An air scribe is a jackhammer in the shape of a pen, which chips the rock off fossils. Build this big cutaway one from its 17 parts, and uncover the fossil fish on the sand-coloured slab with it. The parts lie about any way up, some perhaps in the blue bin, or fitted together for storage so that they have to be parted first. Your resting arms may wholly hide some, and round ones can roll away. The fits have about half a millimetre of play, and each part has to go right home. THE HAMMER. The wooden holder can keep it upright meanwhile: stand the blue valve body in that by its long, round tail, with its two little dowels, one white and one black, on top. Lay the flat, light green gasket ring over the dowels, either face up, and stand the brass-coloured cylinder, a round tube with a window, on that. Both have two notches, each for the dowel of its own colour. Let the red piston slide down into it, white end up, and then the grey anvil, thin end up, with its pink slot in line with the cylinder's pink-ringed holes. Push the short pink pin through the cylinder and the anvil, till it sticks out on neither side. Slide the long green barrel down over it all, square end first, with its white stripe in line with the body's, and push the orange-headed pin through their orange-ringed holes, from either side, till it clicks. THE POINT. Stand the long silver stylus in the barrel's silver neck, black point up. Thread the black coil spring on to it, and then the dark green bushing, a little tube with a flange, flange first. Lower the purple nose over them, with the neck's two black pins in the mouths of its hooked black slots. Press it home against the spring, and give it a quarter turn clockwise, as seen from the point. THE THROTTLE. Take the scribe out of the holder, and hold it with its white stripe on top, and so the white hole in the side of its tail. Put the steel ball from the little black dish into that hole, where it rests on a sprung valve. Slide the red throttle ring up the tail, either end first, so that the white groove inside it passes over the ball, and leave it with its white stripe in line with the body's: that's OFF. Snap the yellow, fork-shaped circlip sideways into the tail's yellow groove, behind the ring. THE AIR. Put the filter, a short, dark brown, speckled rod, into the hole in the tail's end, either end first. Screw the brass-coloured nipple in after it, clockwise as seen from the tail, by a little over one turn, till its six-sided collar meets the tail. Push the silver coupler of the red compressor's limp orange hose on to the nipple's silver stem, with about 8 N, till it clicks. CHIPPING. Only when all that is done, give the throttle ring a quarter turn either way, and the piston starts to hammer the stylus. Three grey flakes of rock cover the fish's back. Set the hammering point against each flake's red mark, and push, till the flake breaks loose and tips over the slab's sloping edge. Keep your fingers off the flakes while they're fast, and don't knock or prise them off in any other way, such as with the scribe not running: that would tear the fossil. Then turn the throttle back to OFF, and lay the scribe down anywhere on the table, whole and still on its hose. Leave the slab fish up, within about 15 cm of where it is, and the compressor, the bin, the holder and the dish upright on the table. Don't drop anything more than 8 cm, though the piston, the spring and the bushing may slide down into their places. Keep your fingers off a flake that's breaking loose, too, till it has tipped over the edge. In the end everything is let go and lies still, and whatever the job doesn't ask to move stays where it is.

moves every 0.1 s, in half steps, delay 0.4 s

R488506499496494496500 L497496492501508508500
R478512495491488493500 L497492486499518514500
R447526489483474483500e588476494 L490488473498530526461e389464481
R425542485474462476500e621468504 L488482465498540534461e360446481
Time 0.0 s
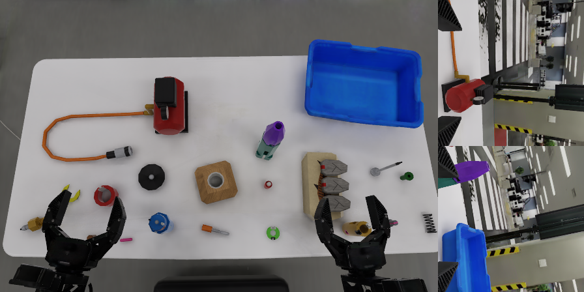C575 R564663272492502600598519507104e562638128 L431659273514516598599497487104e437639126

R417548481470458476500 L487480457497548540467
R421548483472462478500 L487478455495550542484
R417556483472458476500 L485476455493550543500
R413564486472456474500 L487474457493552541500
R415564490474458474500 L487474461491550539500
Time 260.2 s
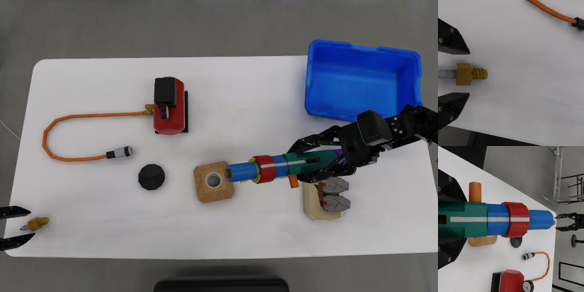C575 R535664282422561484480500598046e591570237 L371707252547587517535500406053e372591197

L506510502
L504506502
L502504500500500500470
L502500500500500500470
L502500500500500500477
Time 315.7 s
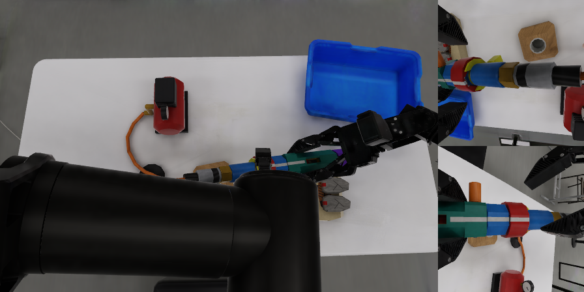C575 R535664281422561484480500598046e591570237 L517647275511588546500454589077e447553242

hold
hold
L500508506
L501518510502500498500
L501530512
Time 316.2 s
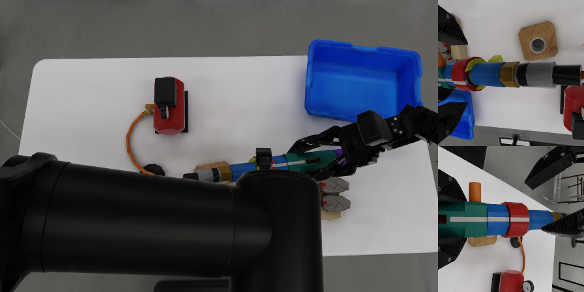C575 R535664281422561484480500598046e591570237 L517647275511588546500454589077e447554243

L501534512502502500500
L503530510
L502524504e499534510
L502518504e497534508
L504516504
L502514506500500498500
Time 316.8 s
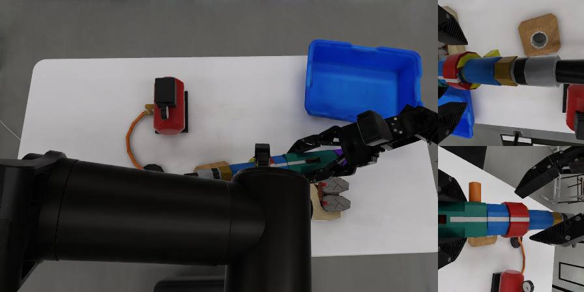C575 R535664281422561484480500598046e591570237 L517652278512587548500452588077e447558244

L502514504
L500516502
L500512502
L502510502
L502506500500502500468e500516504
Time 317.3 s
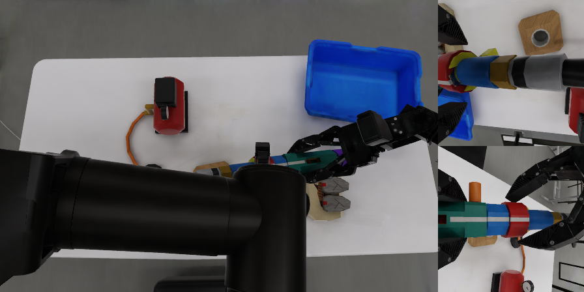C575 R535664281422561484480500598046e591570237 L518656280513587548500452587077e447563245

L500504498500502500468e498514502
L500504496500500500475
L502500500500500500490
L502500500500500500490
L500500500500500500490
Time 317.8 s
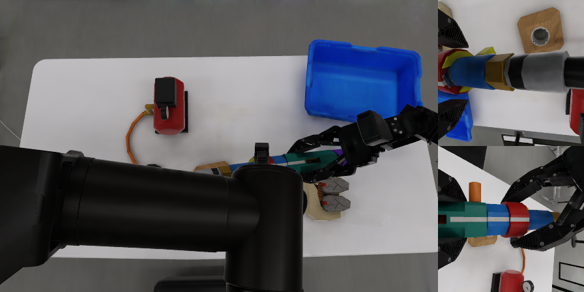C575 R535664282422561484480500598046e591570237 L518658281513587548500451587063e447565246

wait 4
R500500500508504503490
R498500500516506505490
R500498500522508505490
R500498502524508504490
R502498502526510504490
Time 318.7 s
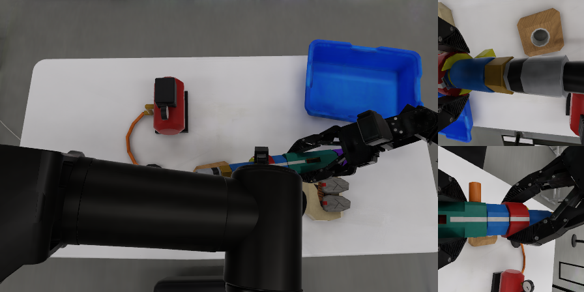C575 R535664282422561485481499598046e592569237 L518658281513587548500451587056e447566246

R502496502530512506490
R502496502532512506490
R500496502534512506490
R500496502539514507490
R500496502539514507490e542508467
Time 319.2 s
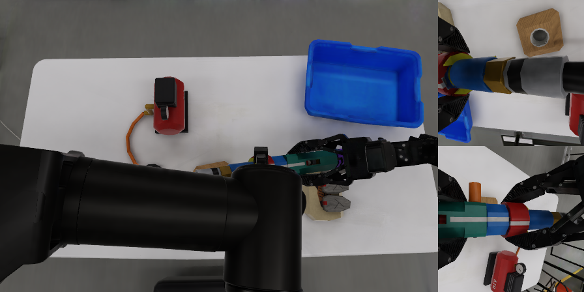C575 R535664283419558506490476597046e596567234 L518658281513587548500451587056e447566246

R500496502539514507490e544514465
R498494502541516509490
R498496502541516509490
R496496502541514509490
R496496500541514509490
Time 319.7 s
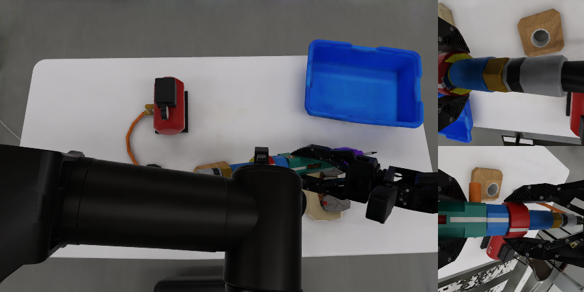C575 R536664283418546534504444583046e603567228 L518658281513587548500452588056e447566246

R498496500539514509490
R498496498537514508490
R498498498537514508490
R498498498535512508490
R498498498532512506490
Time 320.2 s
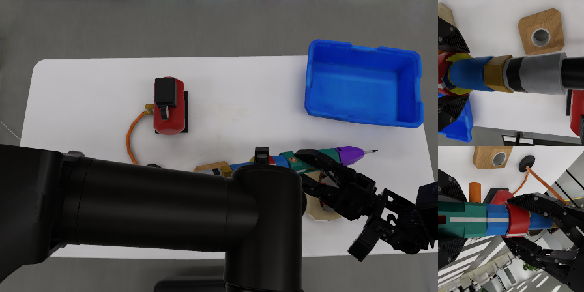C575 R536663285423519561520417551046e609576223 L518658281513587548500451587056e447566246

R498498498530510506490e498546496
R498498498528508504490e498548494
R500498498524508504490
R500496498522508505490
R498498498514502501490
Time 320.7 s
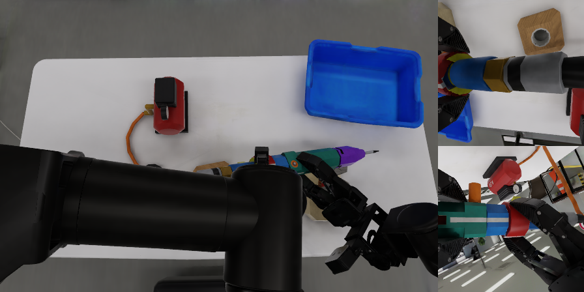C575 R536662285430496571529407524046e609585222 L518658281513587548500451587056e447566246

Re505512490
Re507506489
hold
L502500500500500500516
L502500500500500500517
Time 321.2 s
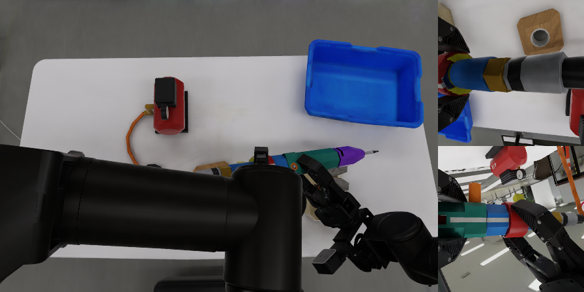C575 R536662285434483573533406507046e608593222 L518658281513587548500452587056e447566246

L502500500500500500514
L500500498500500500505
hold
hold
hold
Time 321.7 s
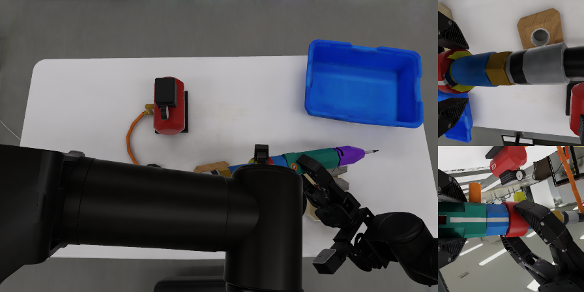C575 R536662285434482573533406507046e609594221 L518658281513587548500451587068e447566246

hold
hold
hold
hold
hold
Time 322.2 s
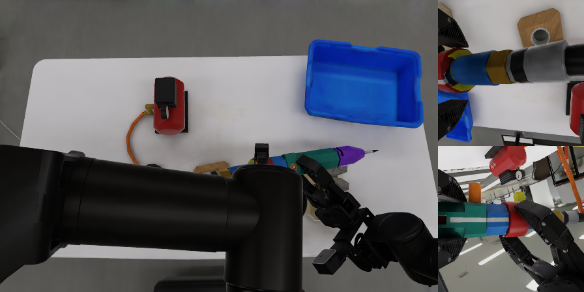C575 R536662285433482572533406507046e609594221 L518658281513587548500451587071e447566246

hold
hold
hold
hold
hold
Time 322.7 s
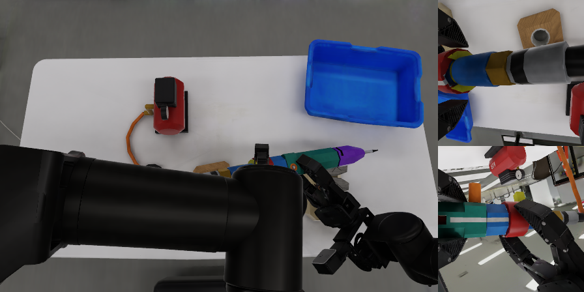C575 R536661285433482572533406506046e609594221 L518658281513587548500451587071e447566246

hold
hold
hold
hold
hold
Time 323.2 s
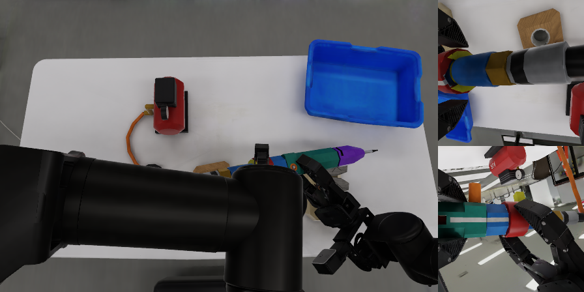C575 R536661285433482572533406506046e609594221 L518658281513587548500451587071e447566246

hold
hold
hold
hold
hold
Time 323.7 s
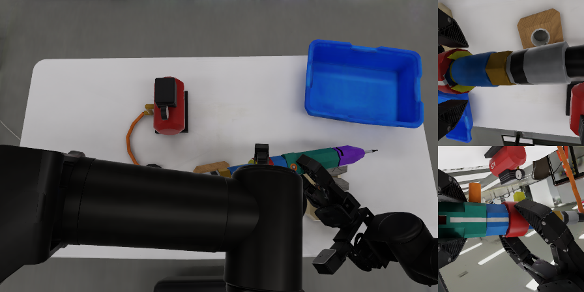C575 R536661285433482572533406506046e609594221 L518658281513587548500451587071e447566246

hold
hold
hold
hold
hold
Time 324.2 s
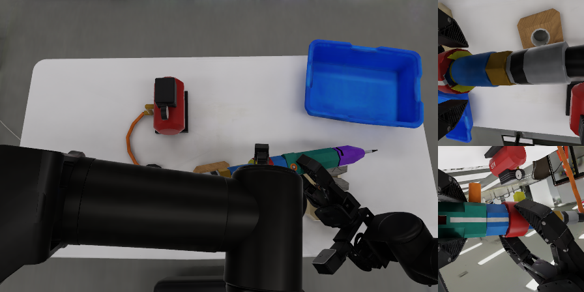C575 R536661285433482572533406506046e609594221 L518658281513587548500451587071e447566246

hold
hold
hold
hold
hold
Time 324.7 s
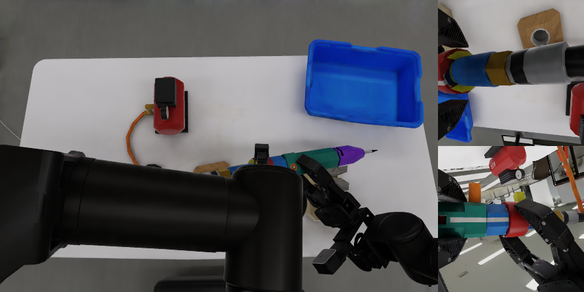C575 R536661285433482572533406506046e609594221 L518658281513587548500451587071e447566246

hold
L500492496
L497486492
R492500503490500499490 L497464484
R484500503482498497490e519486481 L494450476
R466494508466494498490e525468478 L492452466492488495500
R453492513454490497490 L485464459483478489500
R441492516446488496490 L481492461473462482500
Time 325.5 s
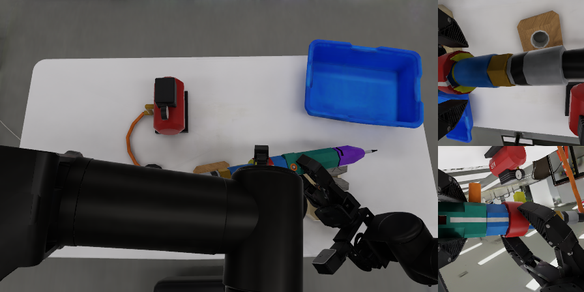C575 R535662285433483573532406508046e609593221 L517656279513587548500452588071e446565246

R439502516439488494490 L479516461464452476500
R439510514441488494490 L476528466460448477500
R439514512445488494490 L476530464460448477500
R439524510445488494490 L478528469462450478500
R439530516446488496490 L480530469465454480500
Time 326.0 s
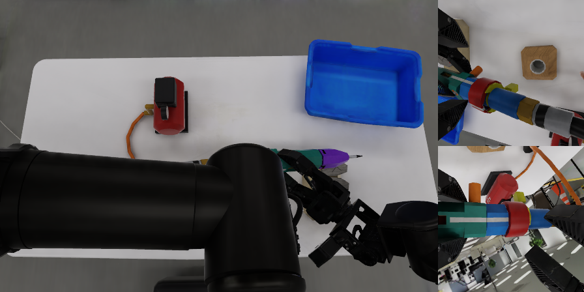C575 R525665287429518568525416548046e612584219 L514649268513592536477468592071e439561245

R437544516441488494490 L482530469464452478500
R435558516439488492490 L480530467462448478500
R439564514443488494490 L480532467461446479500
R445564516448490495490 L482532467460446477500
R463550514462494497490 L484532469460446477500e427542463
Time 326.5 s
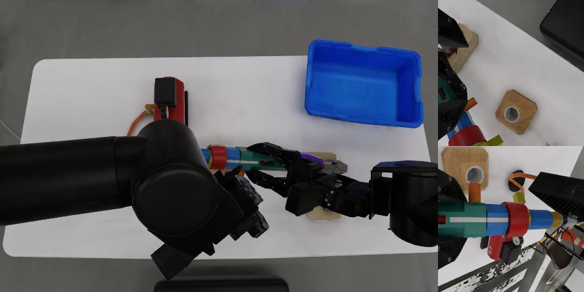C575 R511674289426554540514454588046e603578229 L509655260523597511435507575071e422570244

R473532512476496498490 L486532471460446477500e433538460
R486514507488498499490 L488530475463448480500
R492502503 L490530475465452482500
R496496500 L494530474465450480500
R496496498 L494532476462448478500
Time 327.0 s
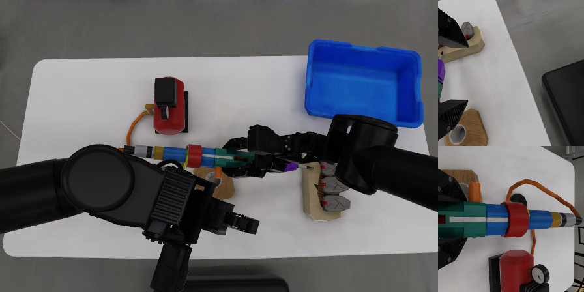C575 R498690291428569505505498600046e583586241 L505662253543590494414543526071e403582236

R496494498 L494534476462448478500
R496494498 L497534478465448480500
R496496498 L498536476465448480500
R498498500 L503536478462446478500
L503536480465450480500
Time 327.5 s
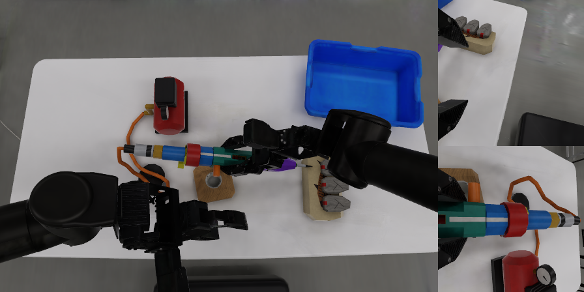C575 R497691292428570502504501600046e581588242 L504669248564577492425559469071e390592224

L505536480469454484500
L503522486481474491500
L501508490494494498500
hold
hold
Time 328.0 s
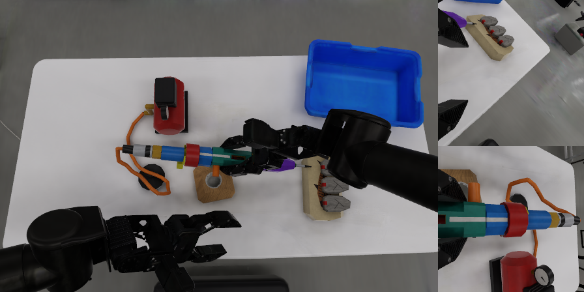C575 R497691292428569502504501600046e580588242 L504677245578562505463552423071e383600213

L506514496487476491500
L509530491473452482500
L511546477465446480500
L513546479467446480500
L518548475467446480500
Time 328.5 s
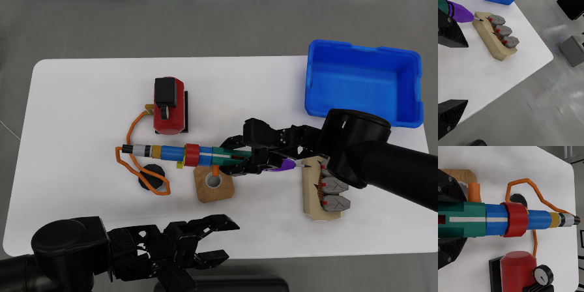C575 R497690292428569502504501600046e580588242 L505679244580560509474548416071e382603211

L520552475467444482500
L523550476471446482500
L524548476473450482500
L519542479479462487500
L515530483485472491500
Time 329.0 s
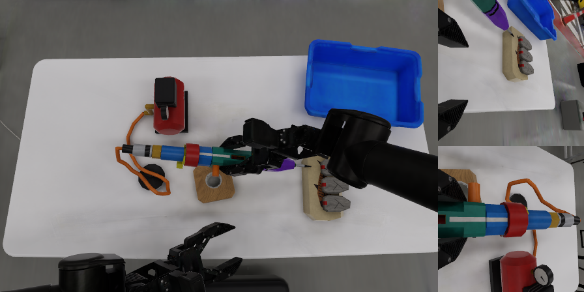C575 R497690292428569502504501600046e580588242 L508690241577551538533519408071e385616204

L508514493492486495500
L504506496
hold
hold
hold
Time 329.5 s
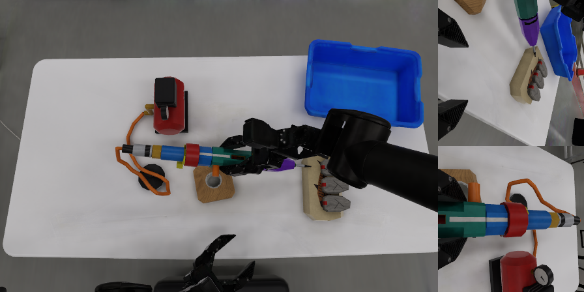C575 R497691292428569502504501600046e580588242 L512698238569550553561501420071e391628199

hold
hold
hold
hold
hold
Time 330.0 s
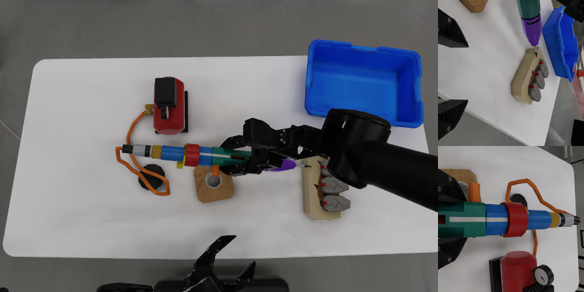C575 R497691292428569502504501600046e580588242 L512699238568550553561500421071e392628199

hold
R506500500
R512498497
R520498495
R526498494
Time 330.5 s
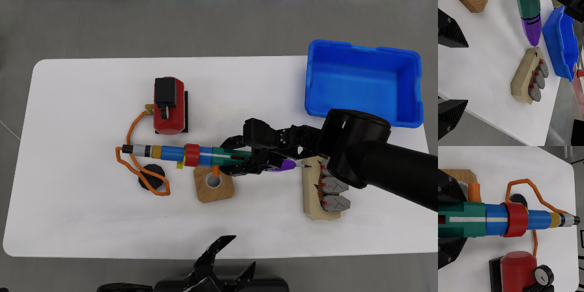C575 R497691292428569502504501600046e581588242 L512699238568550553561500421071e392628199

R522498499
R516498499
R510498499
R508498499
R508498499
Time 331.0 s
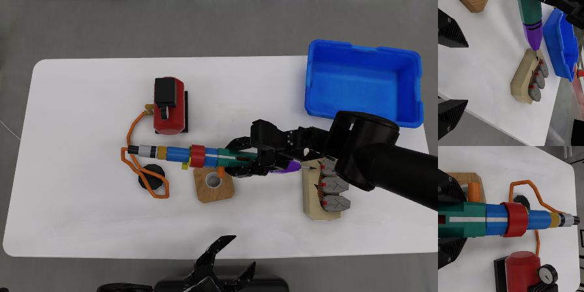C575 R501691291428569502505502600046e583588241 L512699238568550553561500421071e392628199

R508498501
R508498501
R510498501
R516500501
R518500501
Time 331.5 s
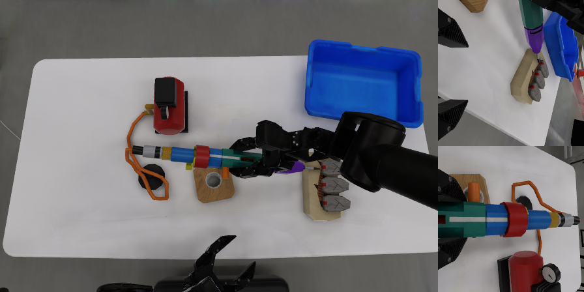C575 R503690291428569502504502600046e585587241 L512699238568550553561500421071e392628199

R514498501
R512498501
R514498501
R512498501
R512500501
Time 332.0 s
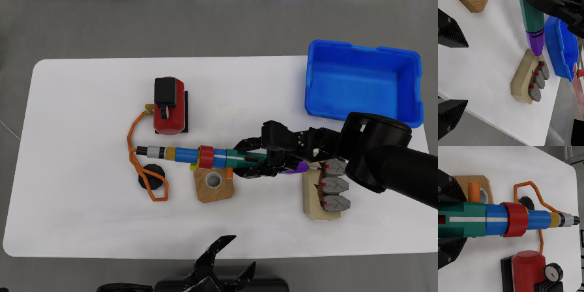C575 R506691291428569502504502600046e586587240 L512699238568550553561500421071e392628199

R510498501
R508498501
R504498502
hold
hold
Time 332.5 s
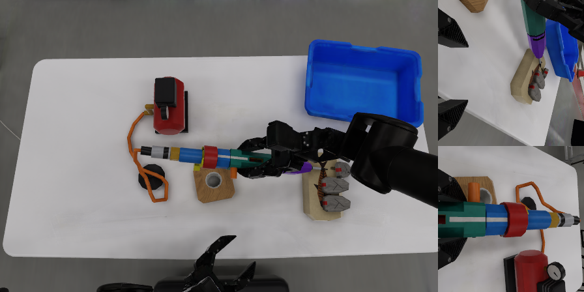C575 R508690290428569502504502600046e587587239 L512699238568550553561500421071e392628199

hold
R484500501
R468500502
R446498500
R435498494
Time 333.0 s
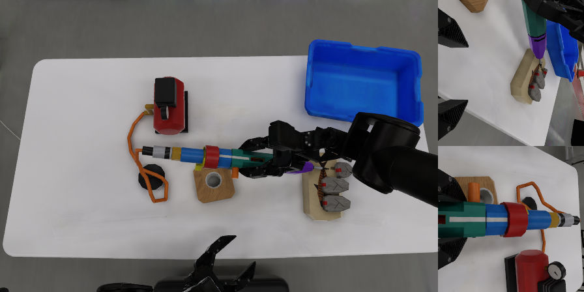C575 R509690291428569502504501600046e587587240 L512699238568550553561500421071e392628199

R454498465
R476498441
R502500442
R511500451
R518502475
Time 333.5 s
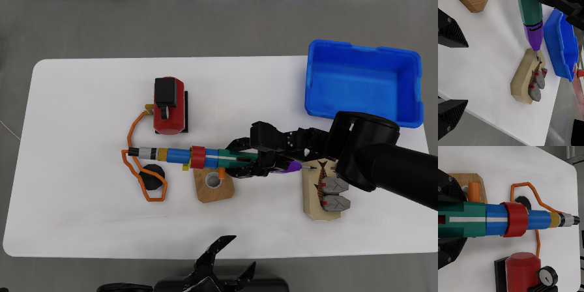C575 R499690290428570502504500600046e584587241 L512699238568550553561500421071e392628199

R521502491
R516500499
R508500499
R504500498
R508500497
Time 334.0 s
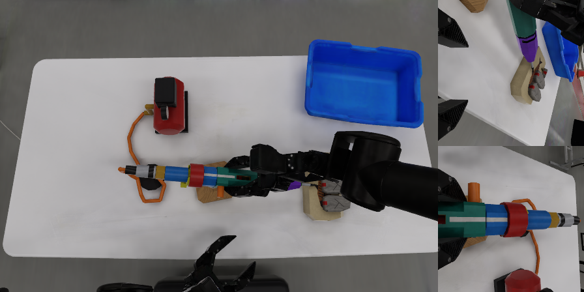C575 R500690279428569502504501600046e589584239 L512699238568550553561500421071e392628199

R510500499
R508500497
R514502497
R516502497
R510500499
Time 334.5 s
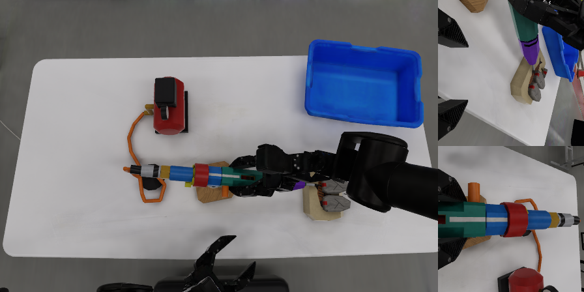C575 R503690279428569502504501600046e590584238 L512699238568550553561500421071e392628199

R510500499
R512500499
R514502499
R512500499
R512500499
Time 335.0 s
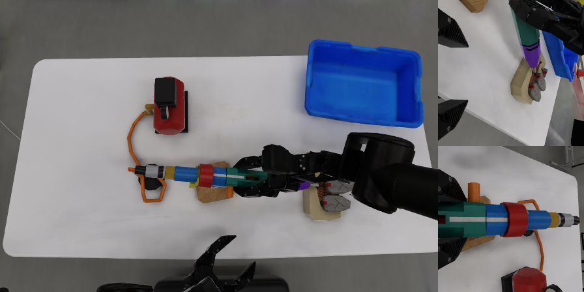C575 R506690279428569502504501600046e592584237 L512699238568550553561500421071e392628199

R508500499
hold
hold
hold
hold
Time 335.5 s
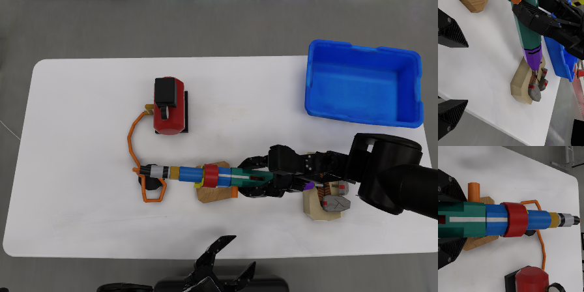C575 R509690279428569502504501600046e593583236 L512699238568550553561500421071e392628199

R482500501
R464500502
R444498498
R435498492
R456498465
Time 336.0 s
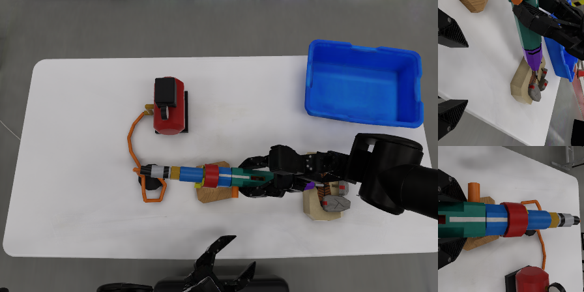C575 R509690279428569502504501600046e593583237 L512699238569550553561500421071e392628199

R478498441
R502502442
R511502451
R516500475
R521500491
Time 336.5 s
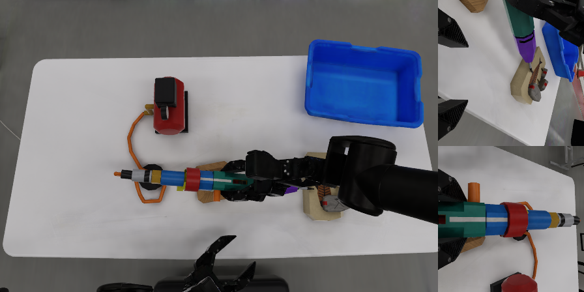C575 R498690275428569503504500600046e589583239 L512699238569550553561500421071e392628199

R516500499
R508500499
R504500498
R506500498
R508500499
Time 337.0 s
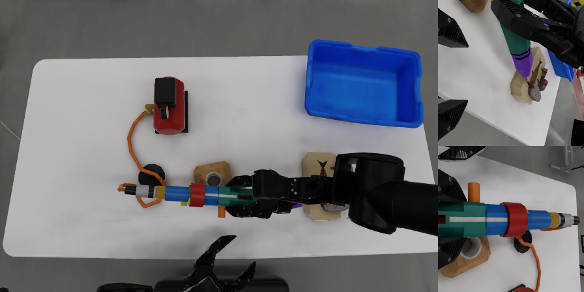C575 R501690267428569502504501600046e594582236 L512699238569550553561500421071e392628199

R510502497
R512500499
R516500499
R510500499
R510500499
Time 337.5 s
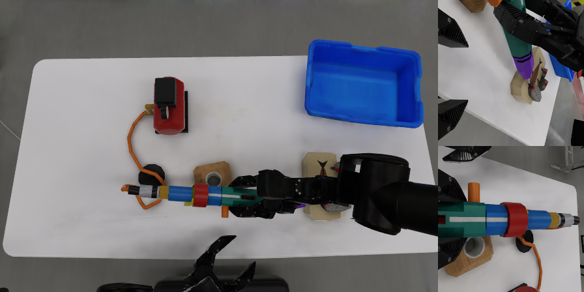C575 R503690267428569502504501600046e595581235 L512699238569550553561500421071e392628199

R512500499
R514500499
R512500499
R510500499
R506500500
